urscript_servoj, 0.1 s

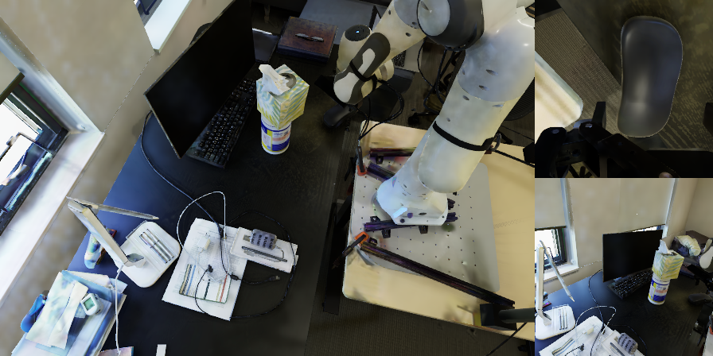R joints -17 10 -36 -156 -11 167 86, 230 -345 106, -8 -13 -99, 80 -59 2, 87. Camera 340 475 1015, 10 -44 -89, -98 -22 0
servoj([-0.2993, 0.1725, -0.6223, -2.7233, -0.1876, 2.9132, 1.4966])
rq_move(2)

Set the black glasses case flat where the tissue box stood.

servoj([-0.2994, 0.2037, -0.6154, -2.6908, -0.1786, 2.8943, 1.5122])
rq_move(0)
